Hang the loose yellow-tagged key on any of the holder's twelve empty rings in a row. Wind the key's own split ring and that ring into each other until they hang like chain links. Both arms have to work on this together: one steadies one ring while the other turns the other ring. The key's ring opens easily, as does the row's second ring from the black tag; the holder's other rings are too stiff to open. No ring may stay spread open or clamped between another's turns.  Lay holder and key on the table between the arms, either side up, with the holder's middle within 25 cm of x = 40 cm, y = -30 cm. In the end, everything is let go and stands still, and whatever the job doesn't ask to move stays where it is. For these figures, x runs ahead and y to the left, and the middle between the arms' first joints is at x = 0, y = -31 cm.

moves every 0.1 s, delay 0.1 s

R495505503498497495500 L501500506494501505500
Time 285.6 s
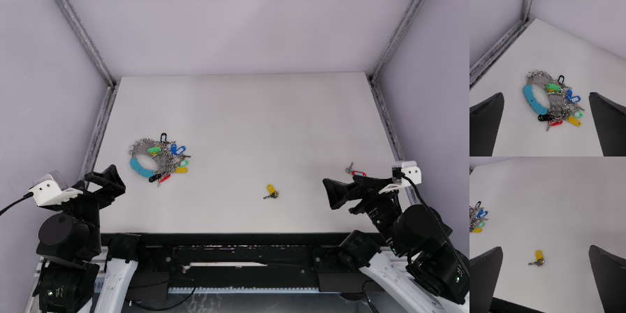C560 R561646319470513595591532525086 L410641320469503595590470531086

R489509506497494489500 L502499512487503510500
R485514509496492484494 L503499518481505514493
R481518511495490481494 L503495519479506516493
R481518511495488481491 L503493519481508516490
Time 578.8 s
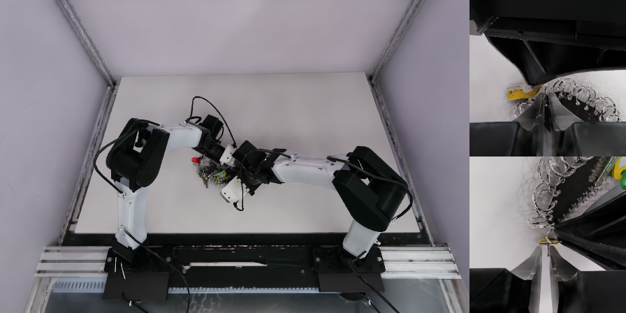C560 R508704349470593523433462563003 L504704351584538461453516413002

R501501499
R501501499
R501501499
R501501498499502500498
R501501498498504500498
R501501498498504500498
R501501498498503500498
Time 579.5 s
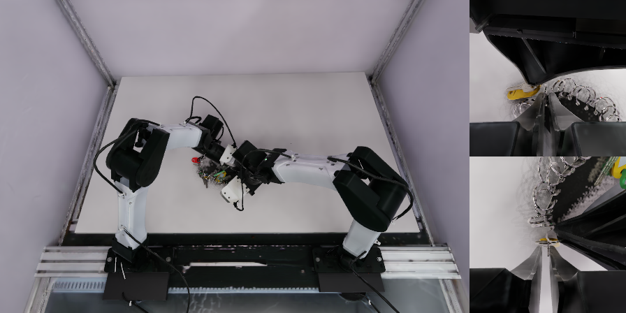C560 R508704349470593523433463564003 L504704351584538461453516413002

hold
hold
hold
hold
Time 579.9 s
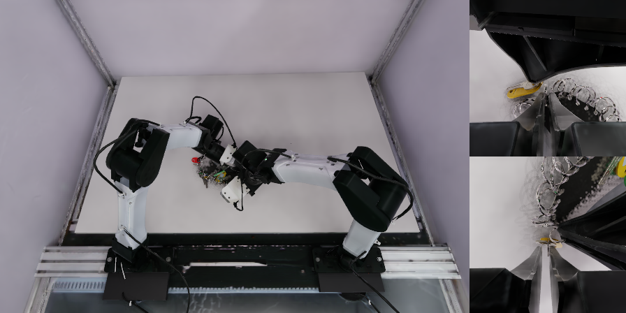C560 R508704348470593522434463565003 L504704351584538461453516413002

hold
R498499501
R498499501
R498499501
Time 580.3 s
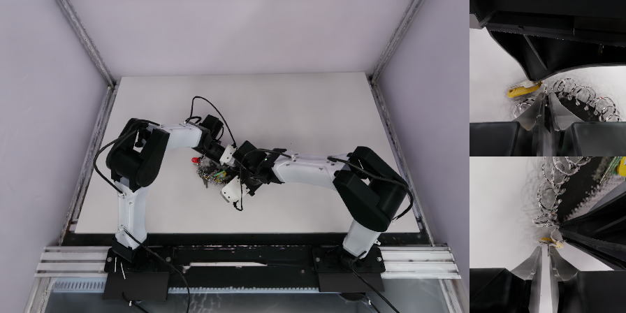C560 R509704348471593522434464566003 L504704351584538461453516413002

R497499501
R498499501
R498499501 L501500498
R498499501 L503500497500501500499
L502500496
L502500496
L502500497
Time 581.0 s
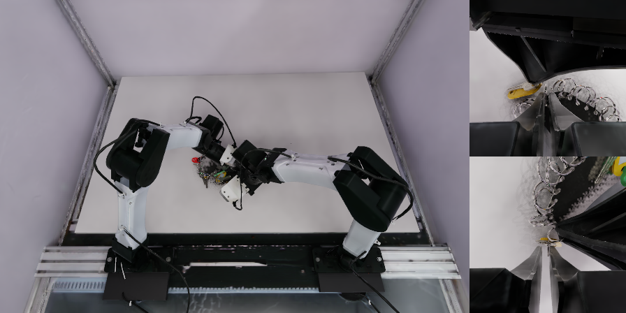C560 R508703349470593522435463566003 L505704350584538461452517414002

L501500497
L501500497
L501500497
L501500498
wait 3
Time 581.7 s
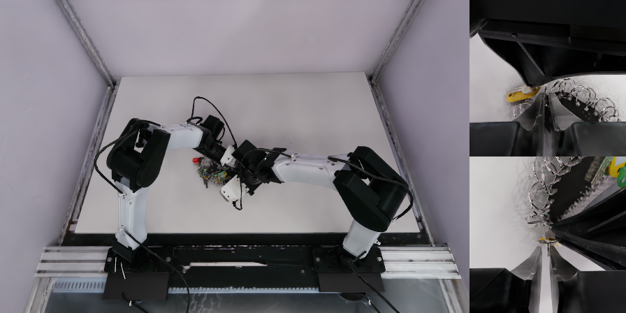C560 R508703349470593522435463566003 L505704350584538460452517414002

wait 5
L499498501
L499497502499499498499
L499497502
L499497502
L499496502
L499496502
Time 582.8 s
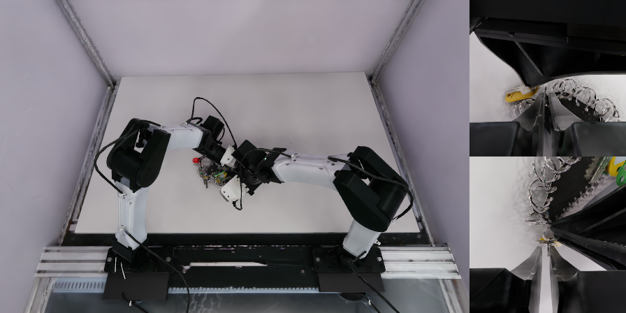C560 R508703349470593522435463566003 L505704350584538460452516414002

L499496502
L499497502
L500497501
L500498501
hold
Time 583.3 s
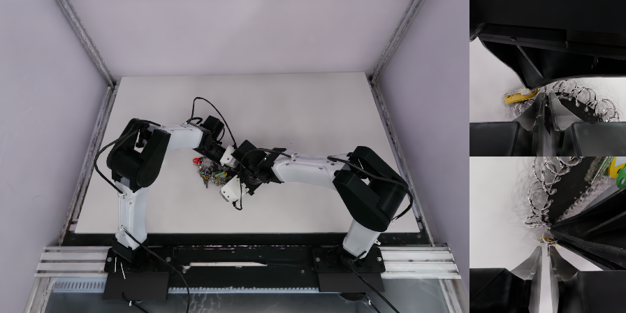C560 R508704349470593522435463566003 L505703349584536460452516414002

hold
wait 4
L498500502
L497500503
L498500503
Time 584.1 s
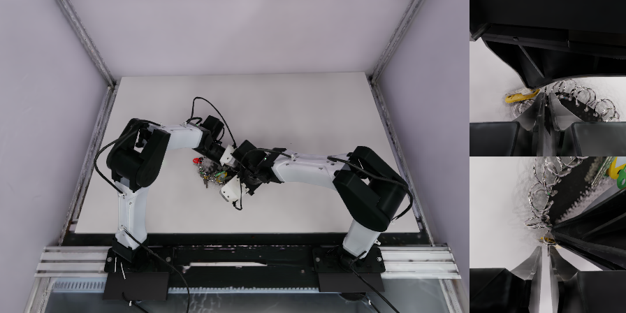C560 R508704349470593522435463566003 L505703350584536460452516414002

L499500502
hold
hold
hold
R499500499
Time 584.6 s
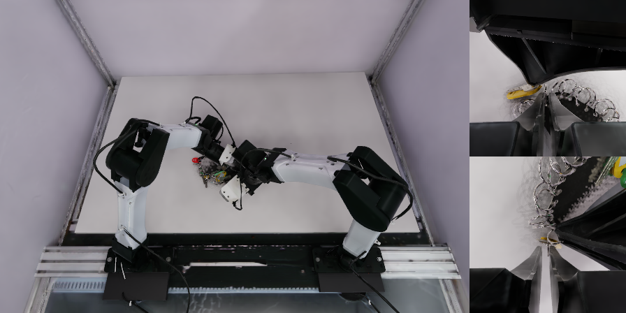C560 R508704349470593522435463566003 L504703350585536461453516413002

R498500497500499500498
R498500497
R499500498 L501499502
R499500498 L501499502
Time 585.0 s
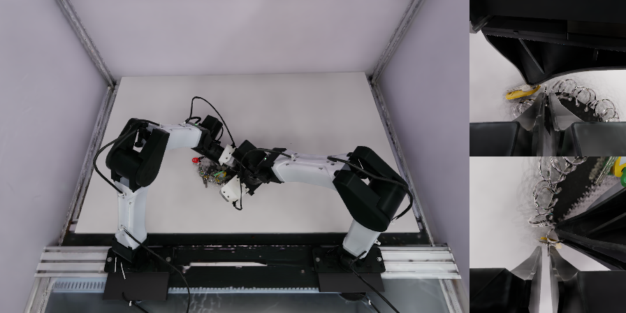C560 R508704349470593522435463566003 L504703350585536460453517414002

R499500498
R499500498
L500502500
L500502500
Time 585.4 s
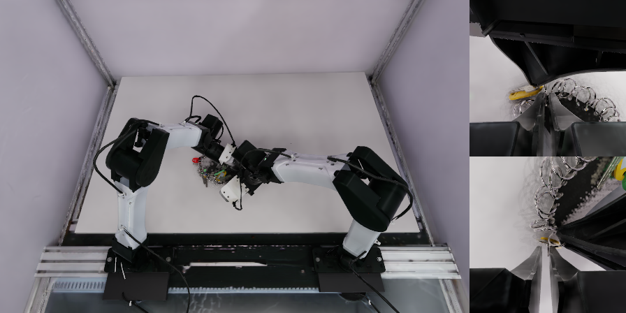C560 R508704348470593522435463566003 L505702350585536460452517414002

hold
L500502501
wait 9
R501500502500499500498
R502500502501498499498
R502500502
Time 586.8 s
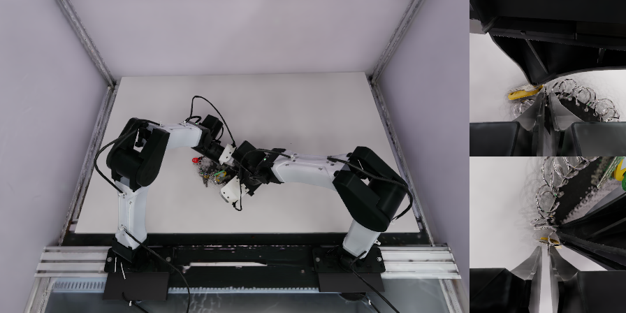C560 R508704348470593522434464566003 L504703350584536460452516414002

R502500502
R502500502
R502500502
R502500502
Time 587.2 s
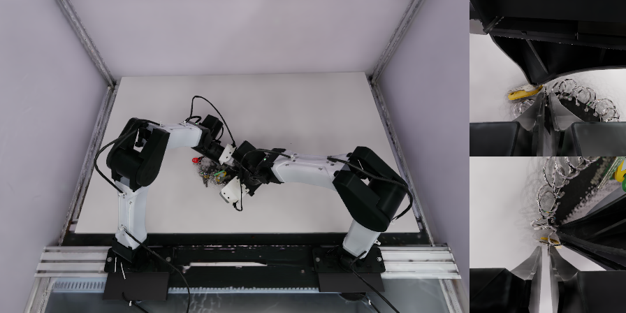C560 R508704348471593522433464565003 L504703350584536460452516414002

R502500502
R502500502
hold
hold
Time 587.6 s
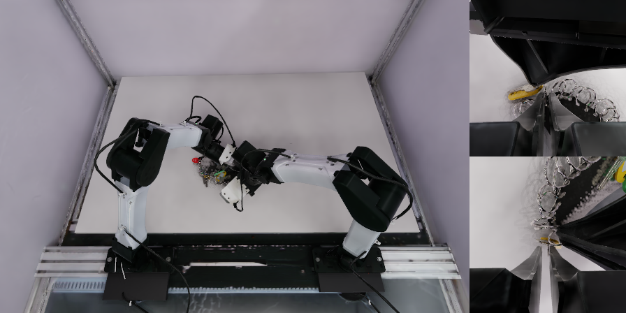C560 R508704348471593522432464564003 L504703350584536460452516414002

R502500501
R503500502
R503501502
R502500502
hold
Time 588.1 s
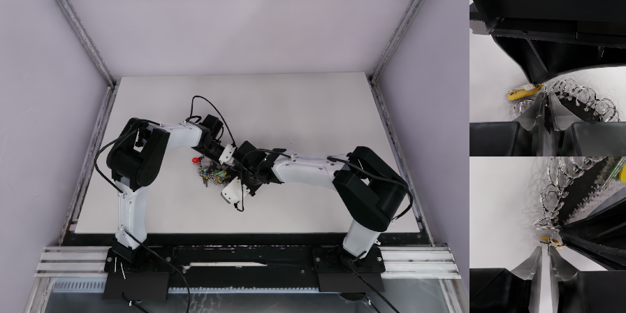C560 R509704348471593521432464564003 L505703350584536460452516414002

hold
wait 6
R498499500501496499498
R498500500502492498498
R498500500502492498498
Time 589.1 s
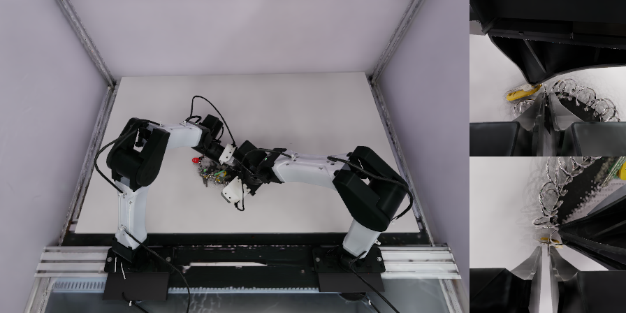C560 R509704349471593522431464563003 L505703350584536460452516414002

R498500500502494499498
R499500499501496499498
hold
hold
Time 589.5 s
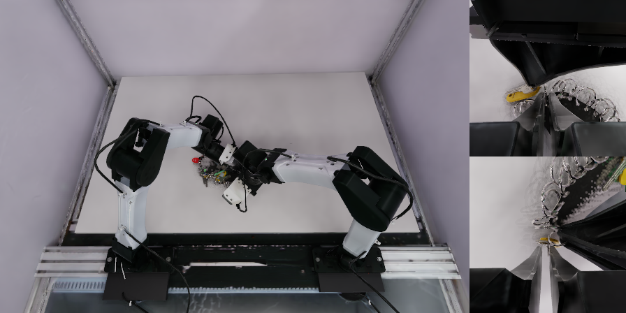C560 R508704349471593522428464559003 L505703350584536460452516414002

hold
hold
hold
hold
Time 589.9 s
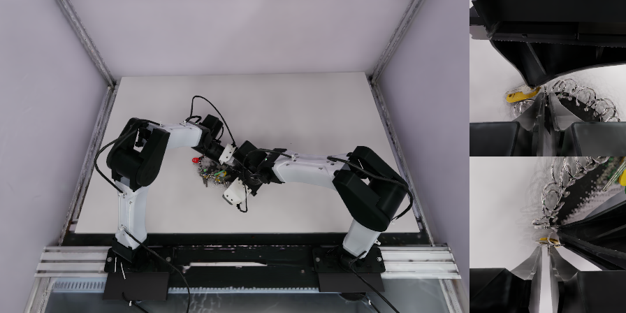C560 R508704349471593522427464558003 L505703350584536460452516414002

R499500499500498499498
hold
hold
hold
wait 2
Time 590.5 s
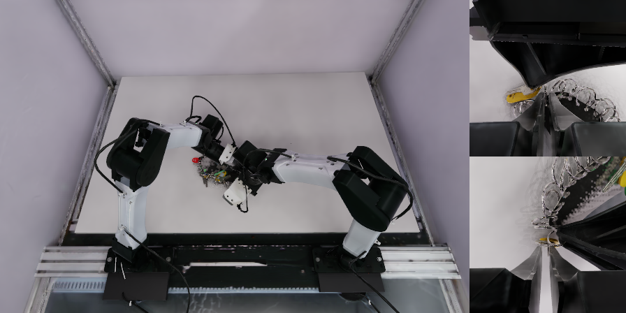C560 R508704349471593522426464557003 L505703350584536460452516414002

R500500499500499500498
R499500499
hold
hold
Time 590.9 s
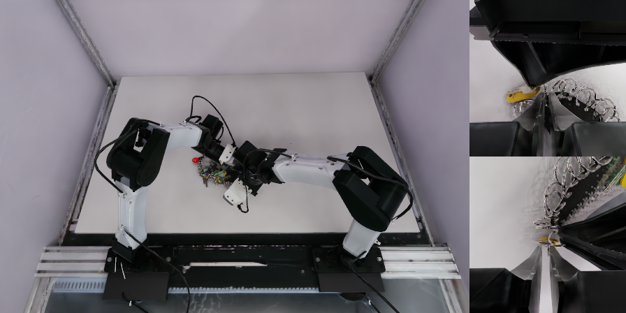C560 R508704349471593521426464557003 L505703350584536460452516414002

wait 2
R499500500501497500498
R499500500501496499498
R499500500501496499498
hold
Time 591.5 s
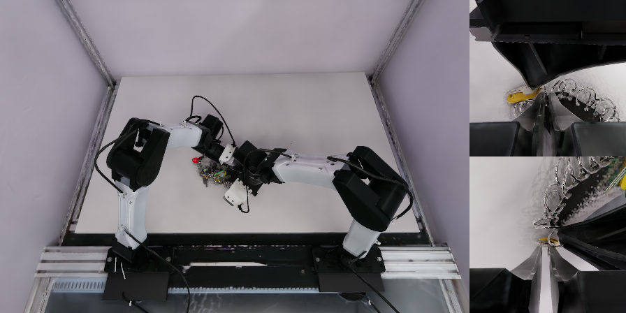C560 R508704349471593521424464555003 L505703350584536460452516414002

hold
hold
hold
hold
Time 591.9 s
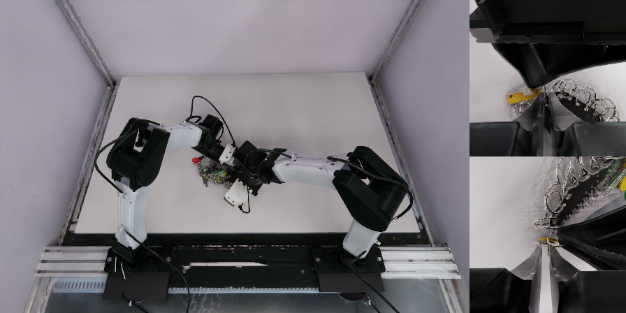C560 R508704349471593521423464553003 L505703350584536460452516414002

hold
hold
R501501499499501500498
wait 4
L501500500
L502500502
L502500502
L502500502
L502500502
L502500502
L501500502
L501500503
L501499503
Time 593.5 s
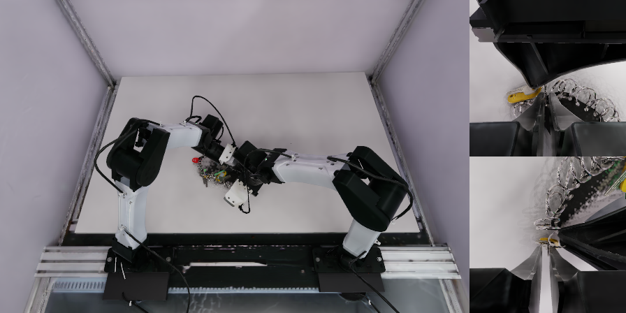C560 R508704349471594521424465554003 L505703350584536460452516414002

L501499502
L501499501
L501498501
L501499501
L501499501
L501499501
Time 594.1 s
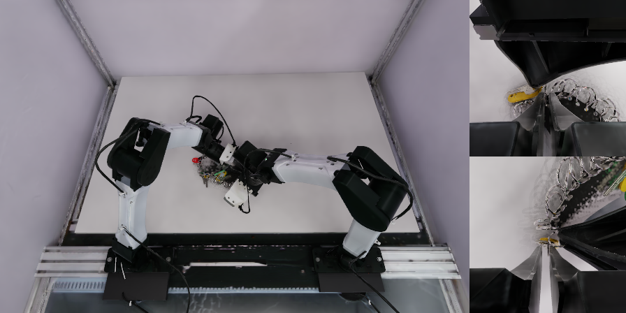C560 R508704349471594521424465554003 L505703351584536460452516413002

L500499502
L500499502
L500499502
hold
hold
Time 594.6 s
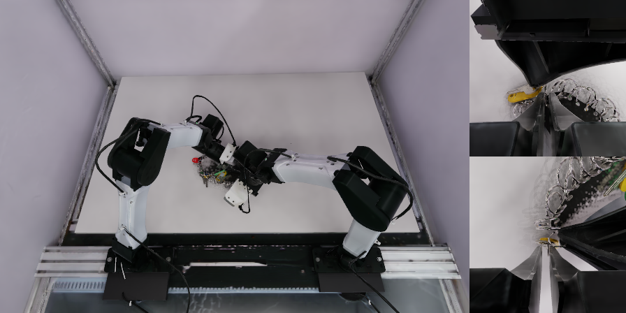C560 R508704349471594521424465554003 L505703351584536460453515413002

hold
R498500499
R497500498501499500498
R497500498
R497500498
R497500498
R497500498
R497500498
R497500498
R497500498
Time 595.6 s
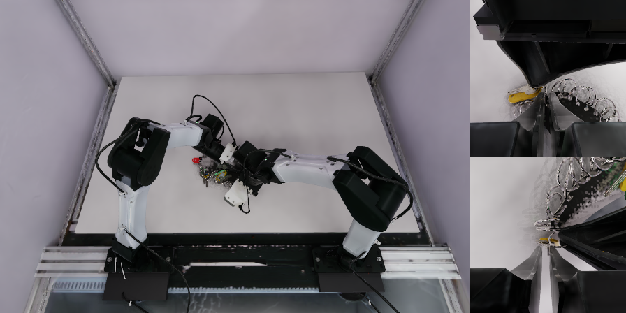C560 R508704349472594521423465554003 L505703351584536460453515413002

R498500498
R498500498
R498500499
R498500499
R498500499
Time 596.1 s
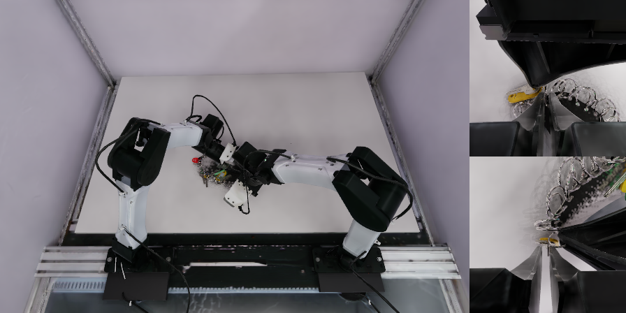C560 R508704349472593522423464553003 L505703351584536460453515413002

R498500499
R498500499
hold
R498500499
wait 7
L500500501501499501499
L500501501
L499502501502499502499
L498503502502499502499
L498503502502499502499
L498503502502499502499
L499503502502499502499
L499503502502499502499
L499503502502499502499
L498503502502499502499
L498503502502499502499
L498503502502499502499
L499503502502499502499
L499502502502499502499
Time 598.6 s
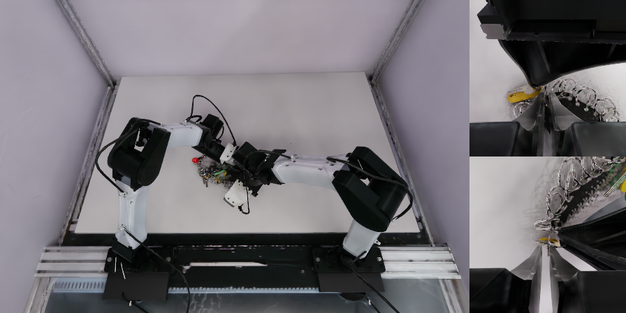C560 R508704349472593522423464554003 L505703351584536460453515413002

L499502502502499502499
L498502502503499502499
L499501502
hold
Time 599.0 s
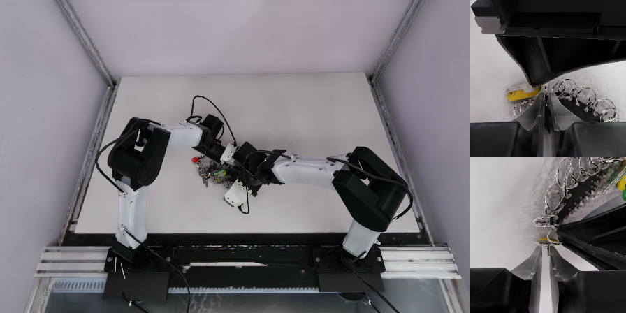C560 R508704349471593522424464553003 L504704351584538461453514413002

L500497501
R502501499 L500495501
R502501499 L501495500
R503500500 L501493498
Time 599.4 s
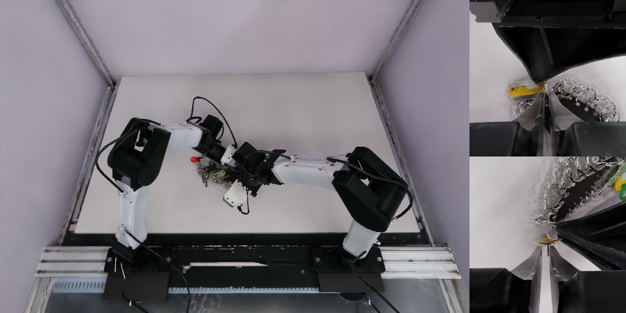C560 R506704348469593520423463553003 L504706353584541463454517413002

R508499507502502498498 L499494494496501499499
R510499509502503497498 L498495492495501500499
R510499509502503497498 L498496492495501500499
R509499507502503497498 L499495493495501500499
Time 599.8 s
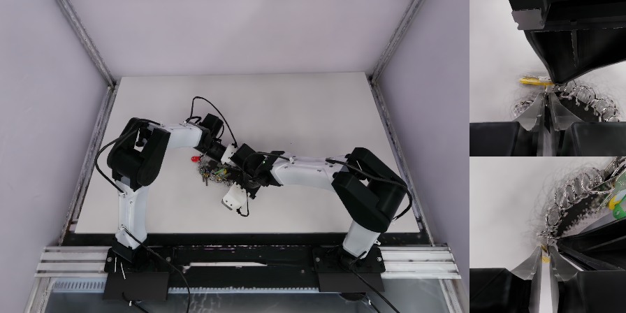C560 R505704346468593518423463552003 L504705354584541464454520414002

R508499507502502497498 L499497494495501500499
R506499506502502498498 L500498495496501500499
R504499505502501498498 L501499497
R502499504
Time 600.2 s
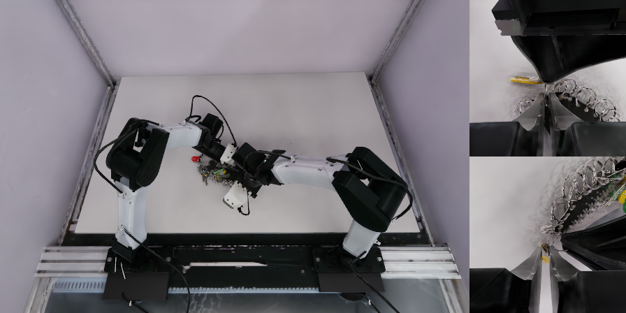C560 R507704347470593519423464553003 L504704352584540462453517413002

R501499502
L501502501
L501502501
L500503501
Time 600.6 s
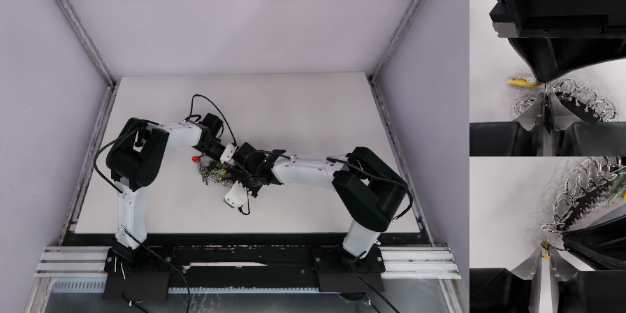C560 R507704348471594520423465553003 L504703352584539462453517413002

R498499501 L500504500
L500504499
L500504499
L500504499
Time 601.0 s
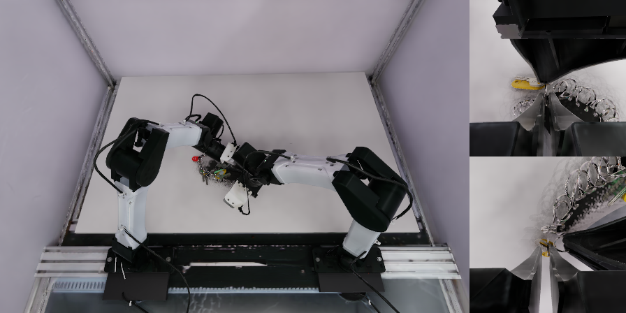C560 R507704348471594520423465553003 L504703352584539462453517413002

L500504499
L499503499
L499503500
L499503499
L500503500
L500503500
L499503499
L499503499
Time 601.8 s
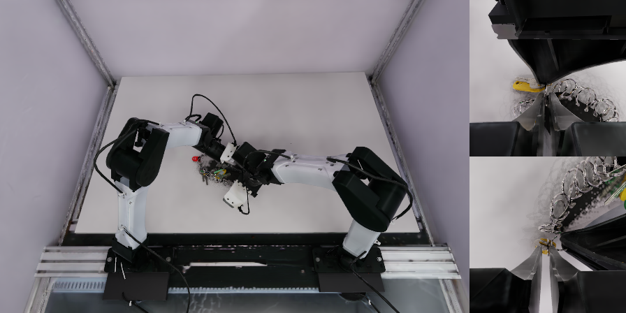C560 R507704348471593521423464553003 L504703352584539462453517413002

L499502499
L500502499
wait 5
R501500501
R503500502
R503499504 L500500499499500499499
R504499505 L500499499
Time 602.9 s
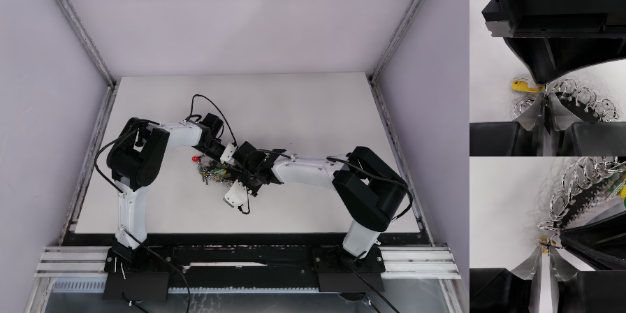C560 R508704349471593521423464553003 L504703352584539462453517413002

R502499503
R500499502 L501498498
L501498498
L500498498
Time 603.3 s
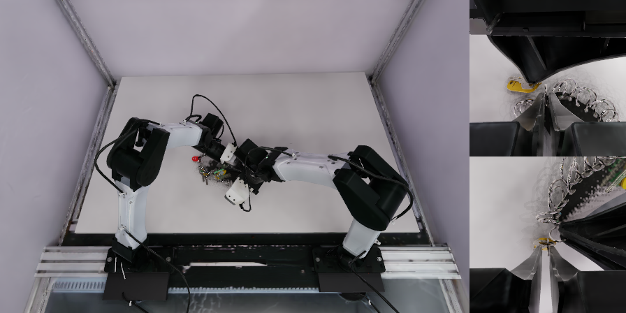C560 R508703350471593521423464553003 L504704352584539462453517413002

R500501498 L500498498
R500501498 L500498498
R500501498 L500498498
L501498499
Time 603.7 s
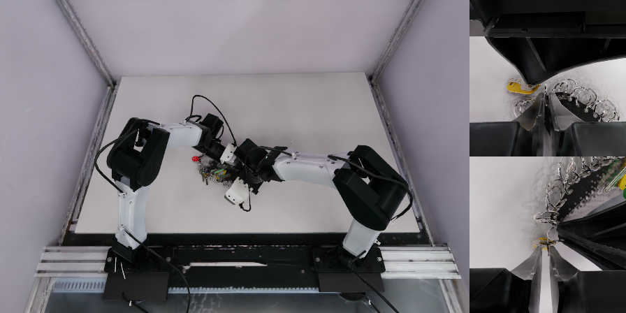C560 R508703350471593521423464553003 L504704352584539462453516413002

L501498499
L501498500
L501498500
L500498500
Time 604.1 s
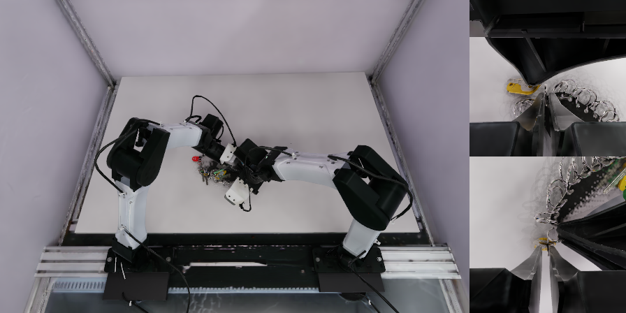C560 R508703350471593520423464553003 L504704351584538462453516413002

L500498500
L500498500
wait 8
L501498500499500499499
L501496500499500498499
L501497500
L501498500
hold
hold
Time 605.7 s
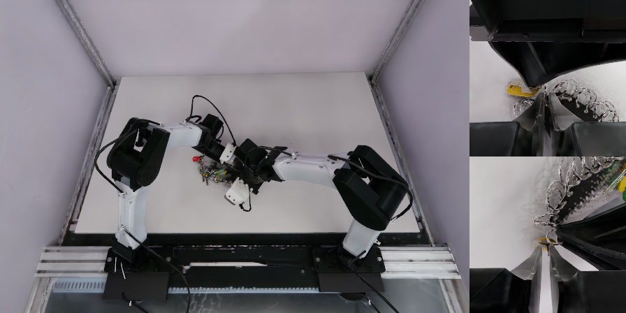C560 R508703350471593520423464553003 L505703351585536461453516413002

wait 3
R500501499499502501498
R500501497498503501498
R500501497499503501498
R500501497499503501498
R500501498
hold
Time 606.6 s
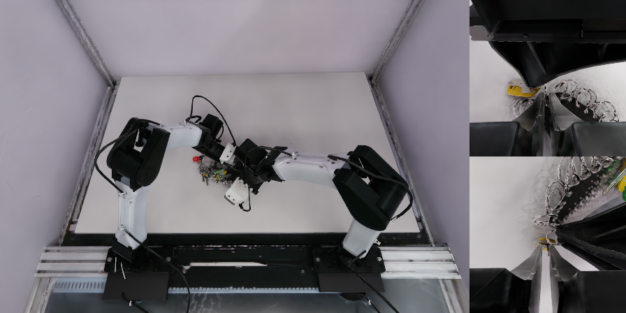C560 R508704350471593520424464554003 L505703351585536461453516413002

hold
hold
R500501498
R500501498
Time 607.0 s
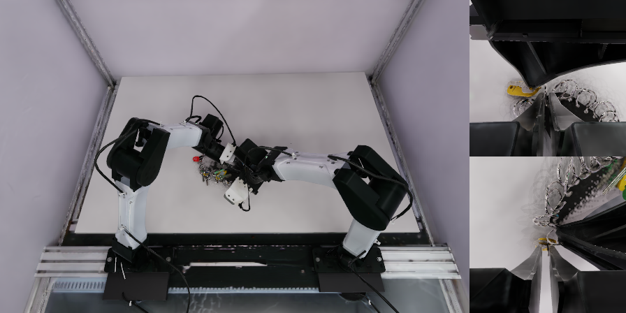C560 R508704350471593520425464555003 L505703351585536461453516413002

hold
hold
hold
hold
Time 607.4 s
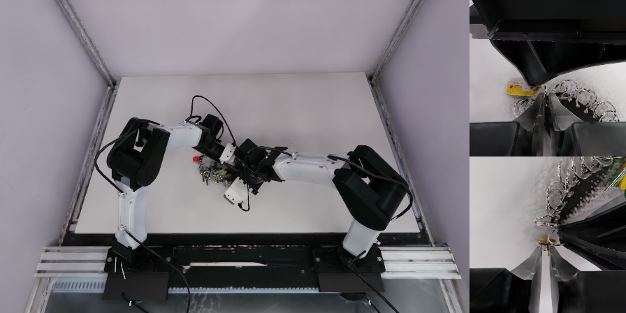C560 R509704350471593520425465556003 L505703351585536461453516413002

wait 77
R500500501500502502498
R501500501500504504498
R500499501501506506498
R499498503501508508498
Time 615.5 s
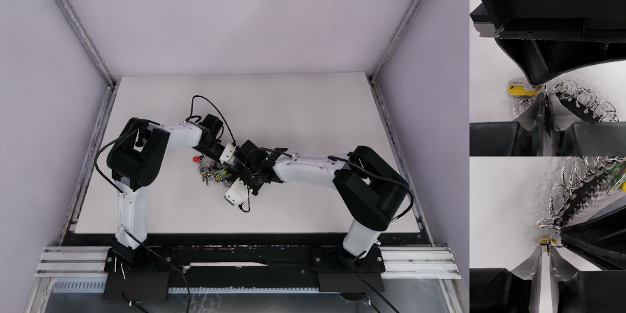C560 R509704349470593520426464556003 L505703351585536461453516413002

R497497504501507507498
R496497505501505505498
R496498504500503504498
R498498503500503503498
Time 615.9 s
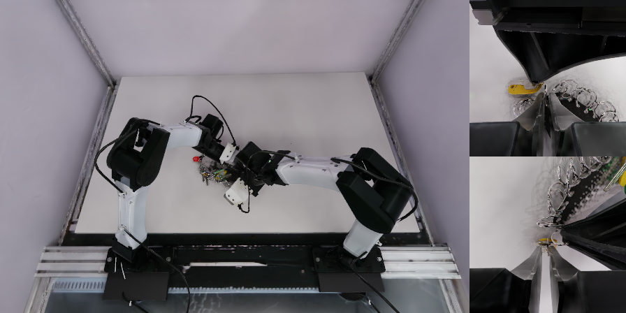C560 R509704349468592523430461559003 L505703351585536461453516413002

R498499503500502503498
R498499502
hold
hold
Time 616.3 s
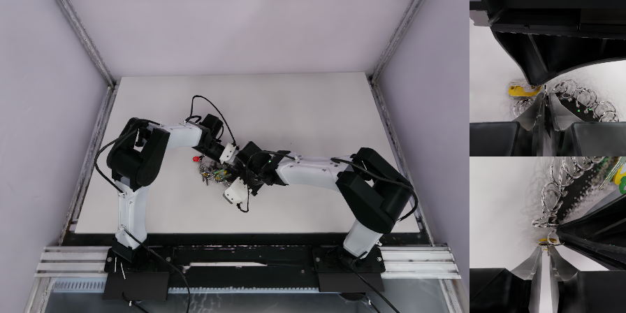C560 R508704349466591524431459560003 L505703351585536461453516413002

hold
hold
hold
hold
